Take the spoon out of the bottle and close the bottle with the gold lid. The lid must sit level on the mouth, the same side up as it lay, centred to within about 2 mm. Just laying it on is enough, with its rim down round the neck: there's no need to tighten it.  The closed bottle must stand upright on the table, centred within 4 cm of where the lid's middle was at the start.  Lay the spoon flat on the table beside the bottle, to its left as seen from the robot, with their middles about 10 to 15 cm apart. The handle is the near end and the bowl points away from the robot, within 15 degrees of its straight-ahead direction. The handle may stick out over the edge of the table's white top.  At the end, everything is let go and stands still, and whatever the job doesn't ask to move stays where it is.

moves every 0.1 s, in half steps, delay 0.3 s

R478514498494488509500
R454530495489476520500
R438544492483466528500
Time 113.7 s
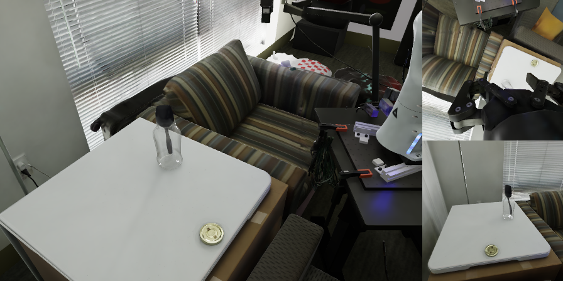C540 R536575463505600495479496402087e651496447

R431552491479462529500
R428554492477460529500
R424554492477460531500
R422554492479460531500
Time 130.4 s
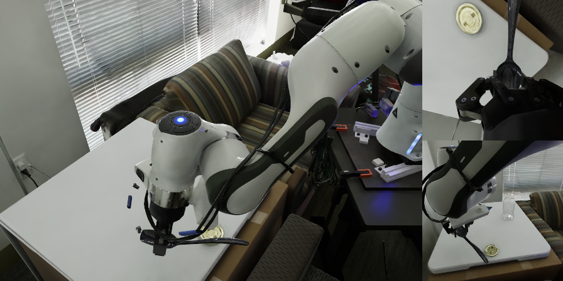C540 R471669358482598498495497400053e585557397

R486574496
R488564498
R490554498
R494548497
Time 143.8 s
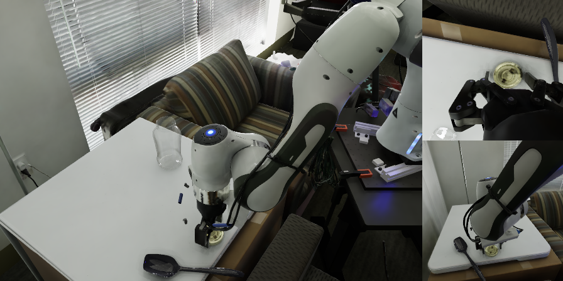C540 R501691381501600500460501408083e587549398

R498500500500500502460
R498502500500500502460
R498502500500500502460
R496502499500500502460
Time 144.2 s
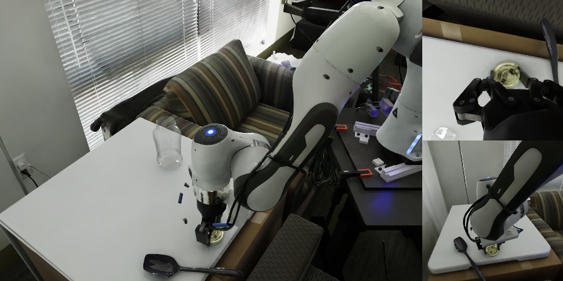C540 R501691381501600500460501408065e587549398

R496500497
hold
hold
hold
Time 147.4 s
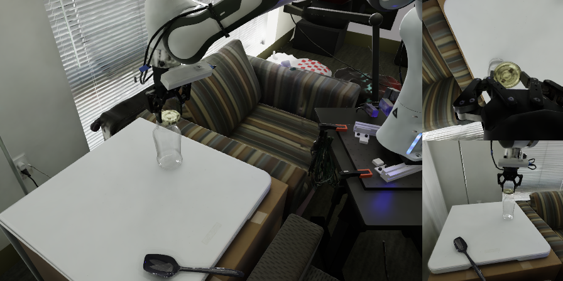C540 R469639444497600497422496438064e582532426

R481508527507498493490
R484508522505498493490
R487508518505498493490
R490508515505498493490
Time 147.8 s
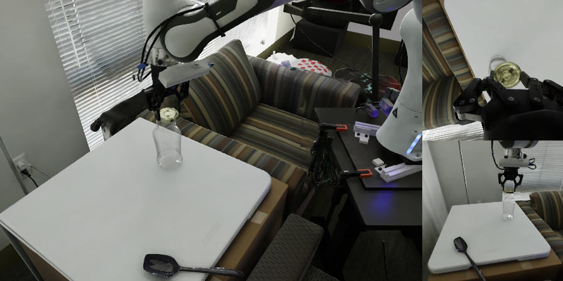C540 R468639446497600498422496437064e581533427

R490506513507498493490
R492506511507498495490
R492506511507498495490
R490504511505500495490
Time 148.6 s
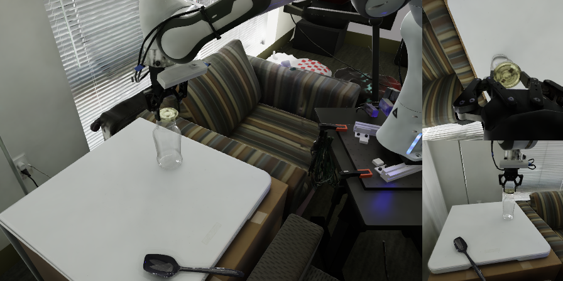C540 R467640449500600499423500436064e579536428

R501496496
hold
hold
hold
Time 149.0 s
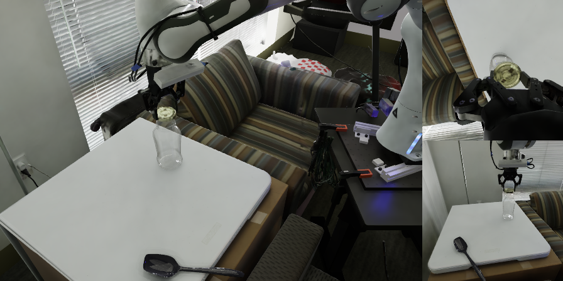C540 R466640449501600500423500437064e578537429

hold
hold
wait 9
R497508504
R497516508
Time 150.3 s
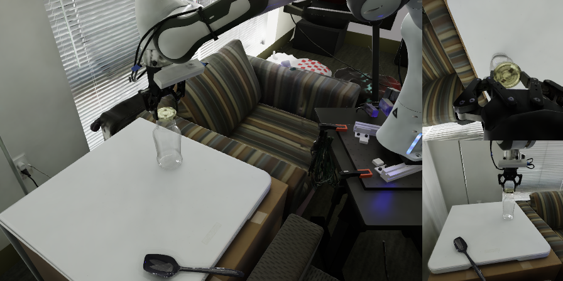C540 R466640449501600500422501437064e578537429

R494524511
R492522511500500502490
R488524512
R484526514
R480528513501502504490
R479530515
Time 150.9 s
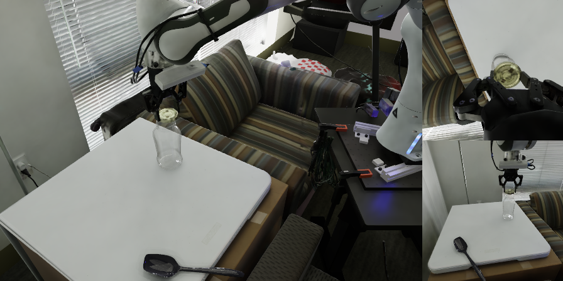C540 R467641450502600500422501438064e578538429

R477532515
R478528511
R478522509
R477516506
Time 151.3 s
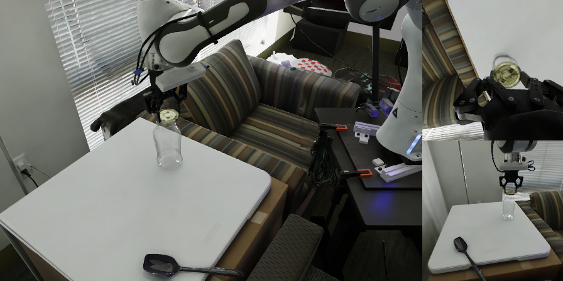C540 R467644451502600500422502438064e578538429

R477512504
R477510504
R477510504
R479510505
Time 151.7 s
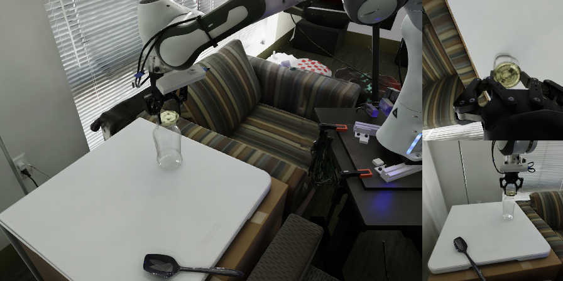C540 R467645451502600501421502438064e577539429

R483508503
R488506500
R492502497
R497500495
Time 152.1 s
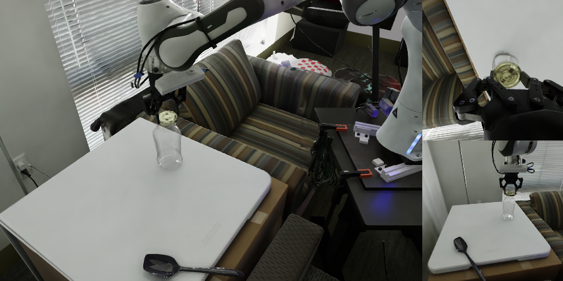C540 R466646452501600501421501438064e577540430

R501498496
hold
hold
R504498501
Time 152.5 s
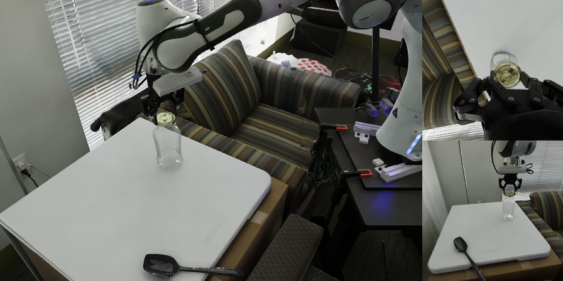C540 R464647452500600501421500438064e576542430

R504498501
R504498501
R504498501
R504498501
R504498501
R504498501
R504498501
R504498501
R504498501
R504498501
R504498501
R504504501
R504510501
R502512500
R500518500
R498520500
R496522499
R494526499
R492530499
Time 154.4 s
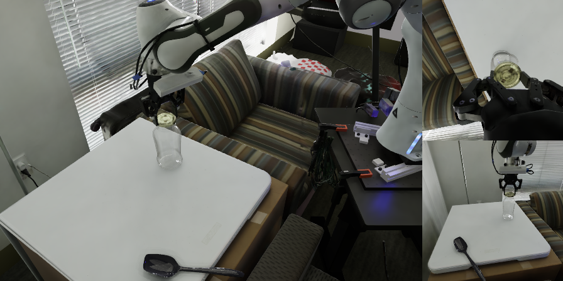C540 R465648452501600500421501438064e576542430

R492530499
R492532499
R490532498
R490530498
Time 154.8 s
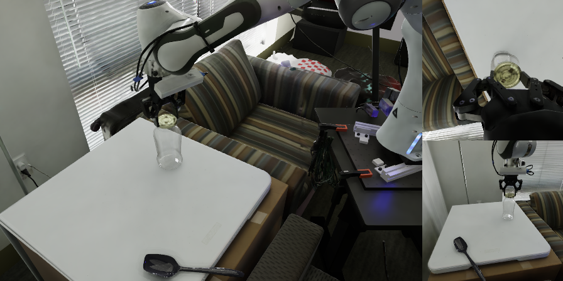C540 R465649452501600500421501438064e575542430

R492528501
R494526501
R494526501
R494526499
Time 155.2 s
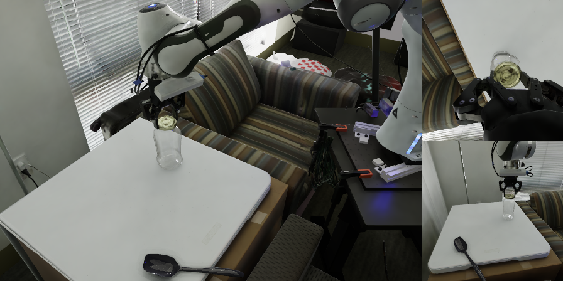C540 R465651452500600500421500438064e575543430

R494526499
R500500500
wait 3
R500500500500500500523
R500500500500500500523
R500500500500500500523
R500500500500500500516
R498498502500500500506
R498496502
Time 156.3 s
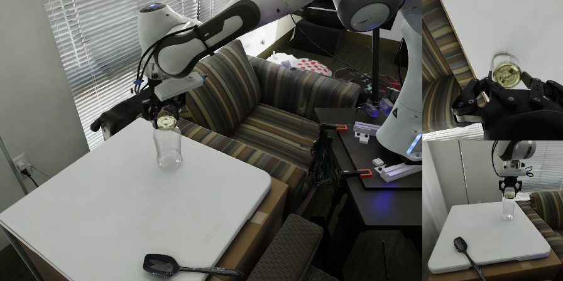C540 R465651452501600500421500438076e575543430

R498496502
R498496502
R498496500
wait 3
R496516501502502500500
R494532501
R492540501502504500500
R493548503
R493550505
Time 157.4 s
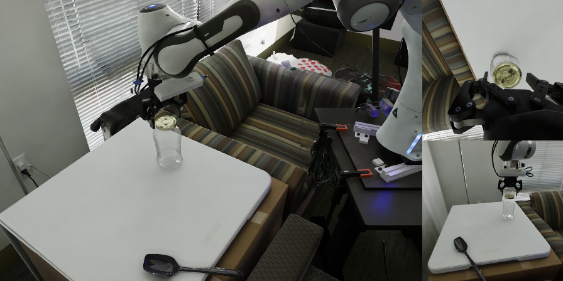C540 R465651452500600499421500438087e575543430

R491546505
R491540503
R491534503
R493532503
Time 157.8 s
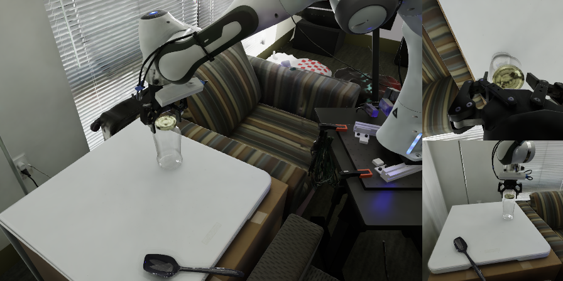C540 R465656452501600499421500438087e574545431

R496532501
R496532501
R496526501
R496522501
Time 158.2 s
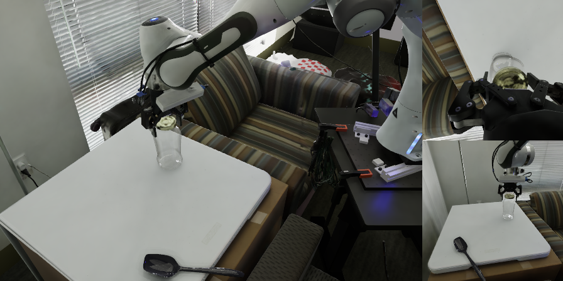C540 R465659452501600500421500438087e573546430

R496518501
R496514501
R496514501
R496514501
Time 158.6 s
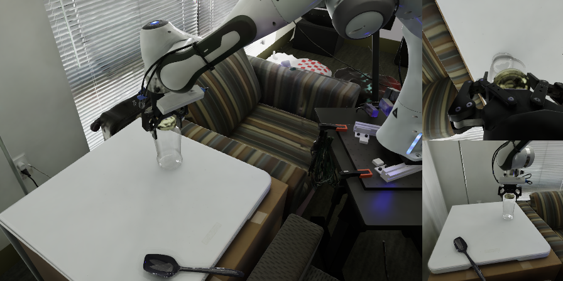C540 R465661452501600500421501438087e573547430

R496510501
R494506499
R494500499
R496498499
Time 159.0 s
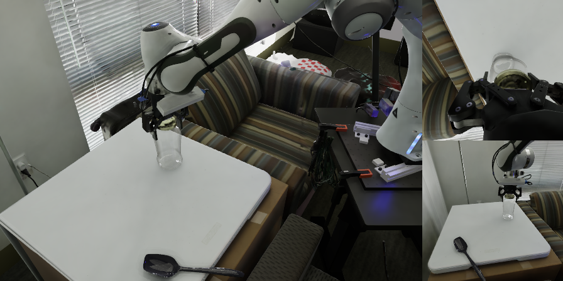C540 R466662452501600501421501439087e573548430

R498496502
R499498504
R501498504
hold
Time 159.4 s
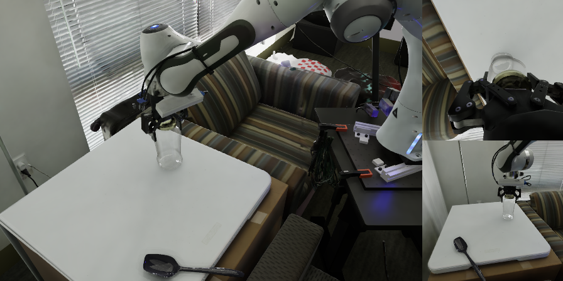C540 R465663452500600500420500440087e572549430

hold
hold
hold
hold
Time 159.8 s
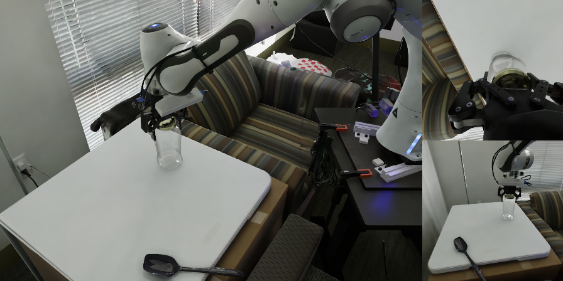C540 R465663452500600500420501440087e572549430

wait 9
R500500498500500500460
R500500500498500500460
R500500500498500500460
R500500500500500500460
R500500500500500500460
R500500500500500500460
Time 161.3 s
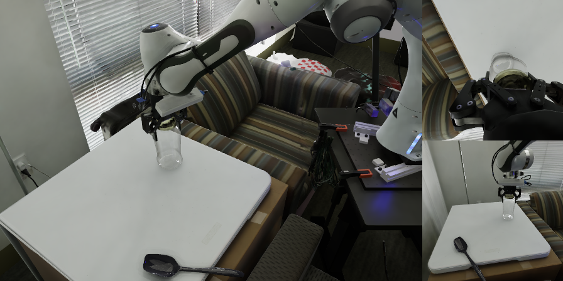C540 R465663452500600500420501440081e572549430

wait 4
R503468492
R506438485
R519432458
R529430432
R542440416
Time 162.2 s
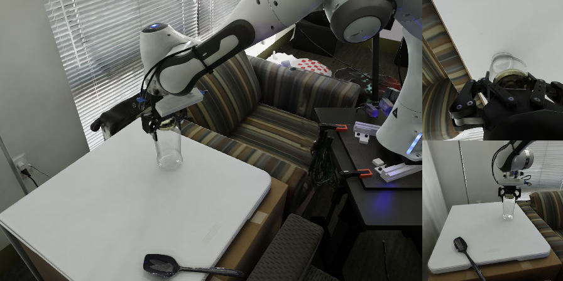C540 R465662452501600500420501440081e573548429

R555456410
R561468411
R562476417
R550478443504504503490
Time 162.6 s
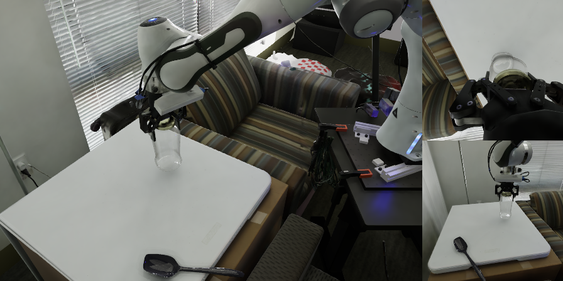C540 R467656440501600499421500439081e576544425

R547478445503504505490
R548476443503504505490
R552476431503504505490
R544476442503504505490
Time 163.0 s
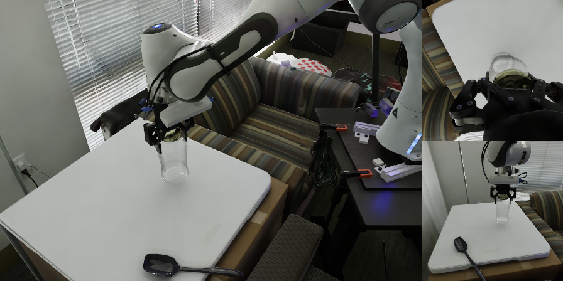C540 R472655428502600498421501439081e580540420

R545476436503504505490
R547476433503504505490
R551478425503504505490
R544478438
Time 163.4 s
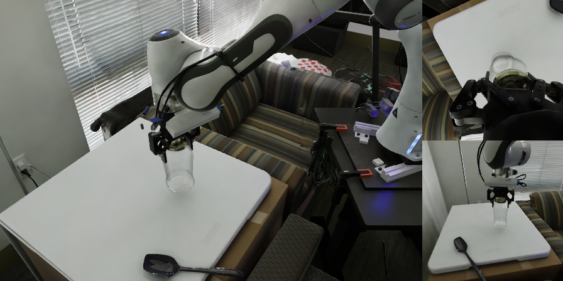C540 R477655418502600498421501439081e583537416

R545478434
R545478432
R549478425
R542478438
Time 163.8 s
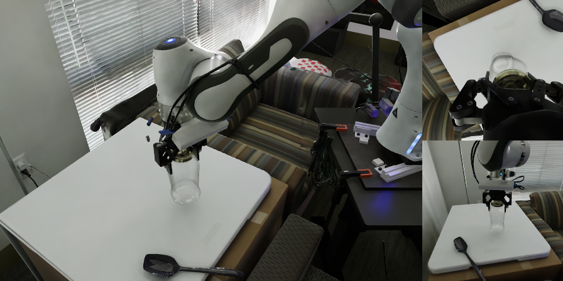C540 R482655407502600499420501440081e587535411

R543480432
R546480430
R546480428
R541480436
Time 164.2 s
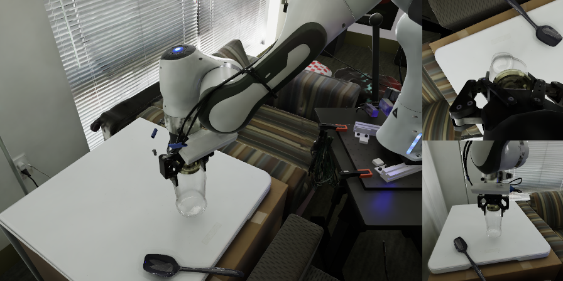C540 R486655397502600499420501440081e590533408

R532496454
R521508473
R514516488
R509518493
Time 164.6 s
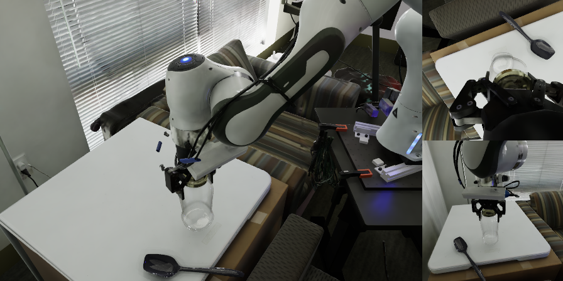C540 R491655386502600499420501440081e593533405

R505518493
R501514494
R501512494
R501510496
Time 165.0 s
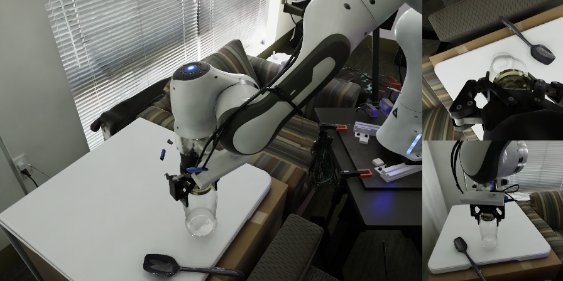C540 R493658383502600500420502440081e594533403

R502510498
R502512498
R502510498
R503504496
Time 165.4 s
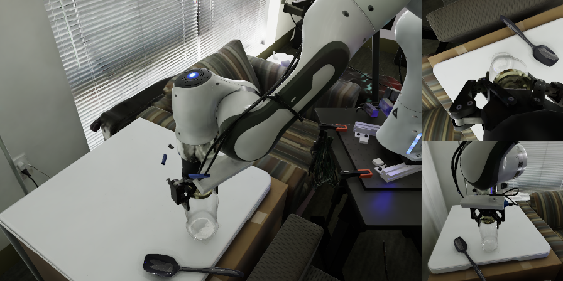C540 R494661383502600500420502440081e593534403

R501500496
R501496496
R501496496
R501496496
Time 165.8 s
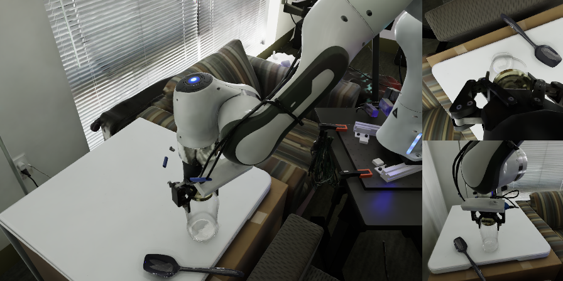C540 R494663384502600501420502439081e593535402

R503496496
R506496501
R506494503
R506494503
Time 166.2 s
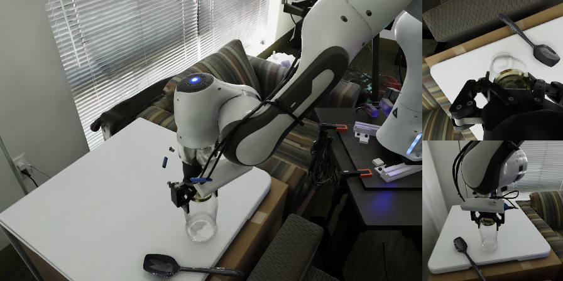C540 R493663383501600500420500440081e593535403

R506496503
R506496503502498498514
R504496501500498498507
R502496500500500498507
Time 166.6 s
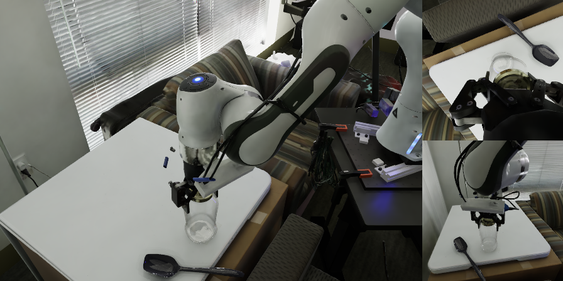C540 R494663383499600500419499441081e593534403

R502496498
R504502501
R506506503
R506508503
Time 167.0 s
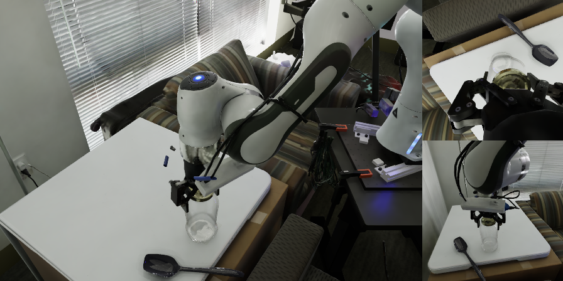C540 R494662383499600500420499440088e593534404

R502506502
R500506502
R498504502
R496504501
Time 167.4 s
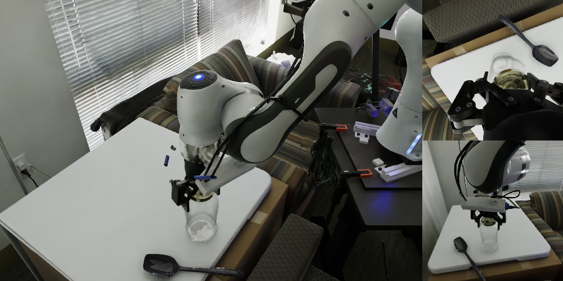C540 R495662383500600500420500440088e593533404

R498482502
R500460502
R500416502
R498376500
R499346496
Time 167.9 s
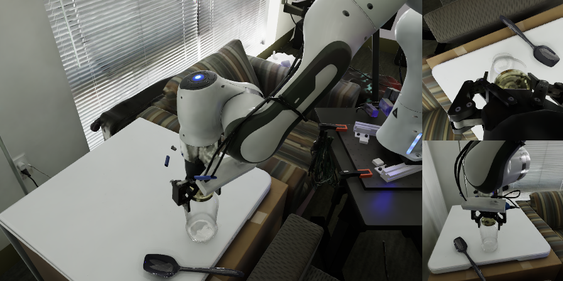C540 R495661383501600500420500440088e593532404

R501334492
R505380493
R509430493
R509476495
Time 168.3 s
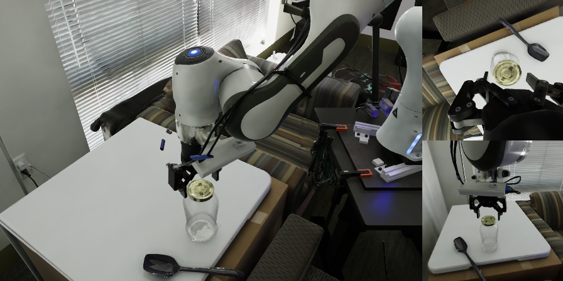C540 R493643384501600500420501441088e597526408

R509500497
R507506497
R505504497
R503502496
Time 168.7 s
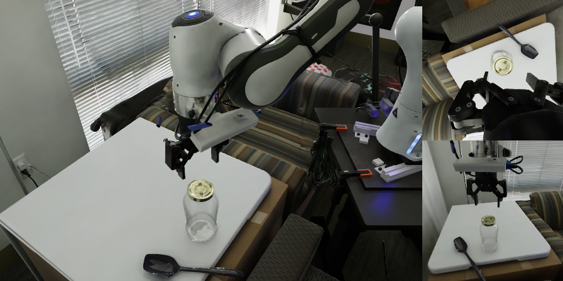C540 R493634384501600499419500441088e600521410

hold
hold
R496502501
R496502501
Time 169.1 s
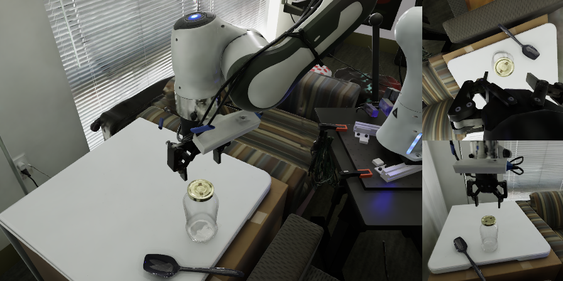C540 R495634383501600500420501440088e601521410

R496502499
R496502497
R496502497
R496500497
